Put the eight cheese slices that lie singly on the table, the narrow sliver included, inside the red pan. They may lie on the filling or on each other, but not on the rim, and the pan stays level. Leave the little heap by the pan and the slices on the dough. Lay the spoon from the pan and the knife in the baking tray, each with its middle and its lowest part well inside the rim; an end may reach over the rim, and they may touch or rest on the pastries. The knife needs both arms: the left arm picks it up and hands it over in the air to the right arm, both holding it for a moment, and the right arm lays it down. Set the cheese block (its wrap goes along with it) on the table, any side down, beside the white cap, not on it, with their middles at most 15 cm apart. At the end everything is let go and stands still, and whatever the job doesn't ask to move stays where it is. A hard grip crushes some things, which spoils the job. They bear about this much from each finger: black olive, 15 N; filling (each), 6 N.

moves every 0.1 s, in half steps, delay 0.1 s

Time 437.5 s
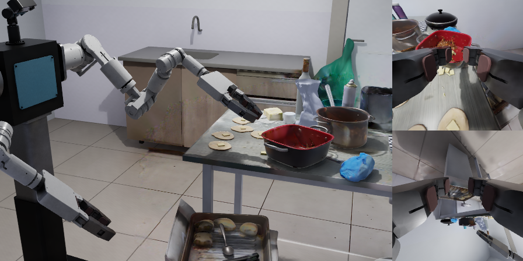C521 R426704556561574529465493593057e304679547 L562646673574550455448501415044e439650761 E520557

hold
R500500500500500500505
hold
L500500500500500500507
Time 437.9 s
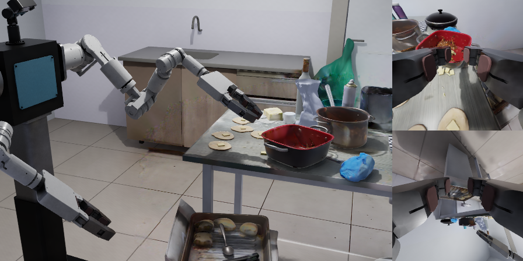C521 R426704556561574529465493593054e304679547 L562646673574550455448501415046e439650761 E520557

R500500500500500500506
hold
L500500500500500500509
R500500500500500500506
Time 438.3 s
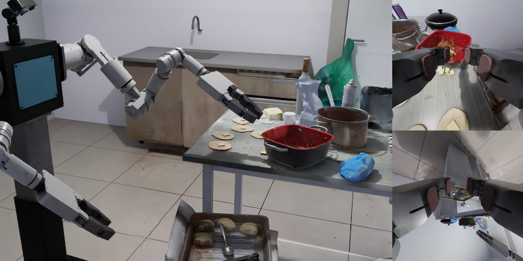C521 R426704556561574529465493593055e304679547 L562646673574550455448501415049e439650761 E520557

hold
L500500500500500500506
R500500500500500500505
hold
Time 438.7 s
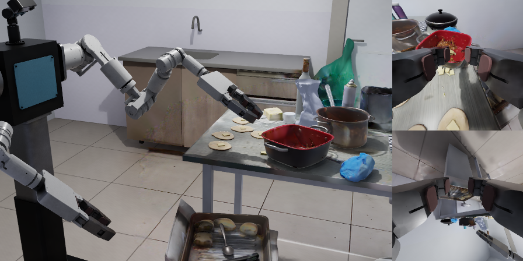C521 R426704556561574529465493593058e304679547 L562646673574550455448501415047e439650761 E520557

hold
R500500500500500500506 L500500500500500500507
hold
hold
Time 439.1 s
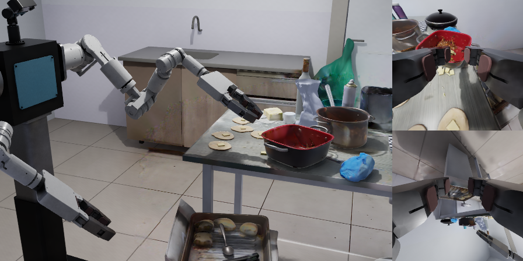C521 R426704556561574529465493593055e304679547 L562646673574550455448501415044e439650761 E520557

R500500500500500500505 L500500500500500500509
hold
hold
L500502500500500500506
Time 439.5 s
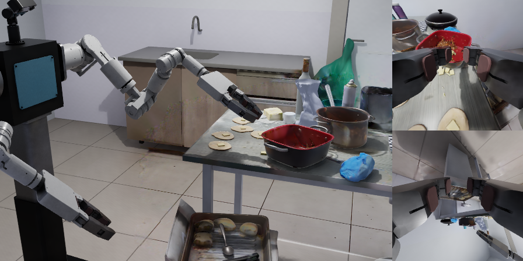C521 R426704556561574529465493593055e304679547 L562646673574550455448501415044e439650761 E520557

hold
hold
hold
L500500500500500500507
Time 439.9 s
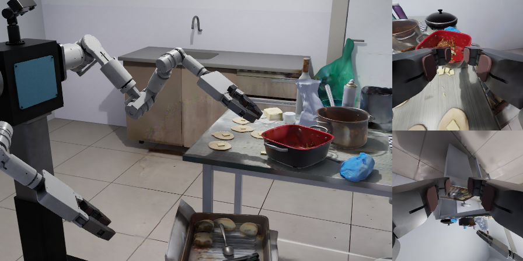C521 R426704556561574529465493593057e304679547 L562646673574550455448501415046e439650761 E520557

hold
hold
R500500500500500500505 L500500500500500500508
hold
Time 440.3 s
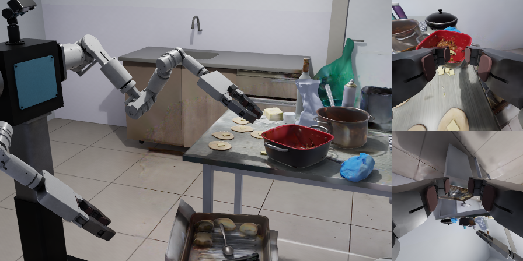C521 R426704556561574529465493593057e304679547 L562646673574550455448501415049e439650761 E520557

hold
R500500500500500500505 L500500500500500500506
hold
hold
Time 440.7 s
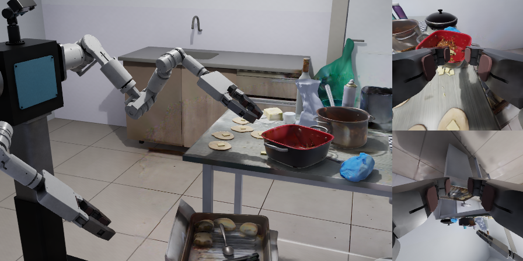C521 R426704556561574529465493593054e304679547 L562646673574550455448501415047e439650761 E520557

R500502500500500500507
L500500500500500500507
R500500500500500500540 L500500500500500500540
R500500500500500500540 L500500500500500500540
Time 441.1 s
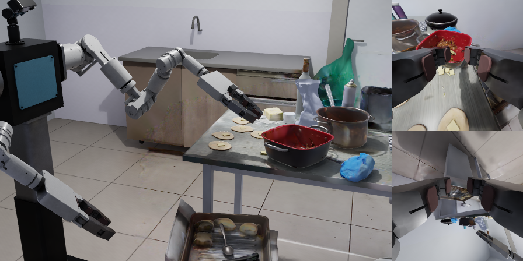C521 R426704556561574529465493593068e304679547 L562646673574550455448501415061e439650761 E520557

R500500500500500500520 L500500498500500500528
R500500500500500500508 L500500500500500500515
L500500500500500500505
hold
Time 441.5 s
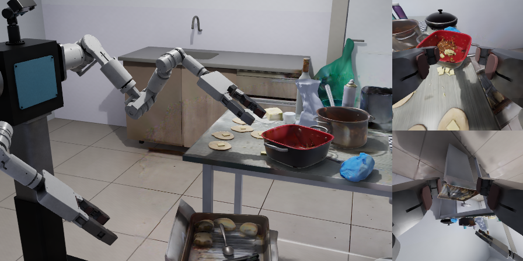C521 R426704556561574529465493593101e304679547 L562646673574550455448501415102e439650761 E520557

hold
hold
hold
hold
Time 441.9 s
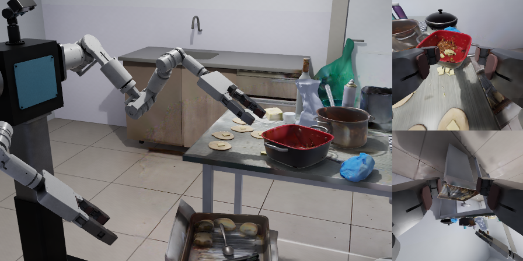C521 R426704556561574529465493593101e304679547 L562646673574550455448501415102e439650761 E520557

hold
L500500500500500500505
hold
hold
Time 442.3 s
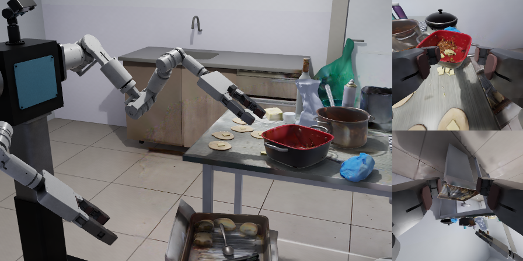C521 R426704556561574529465493593101e304679547 L562646673574550455448501415101e439650761 E520557

hold
hold
hold
hold
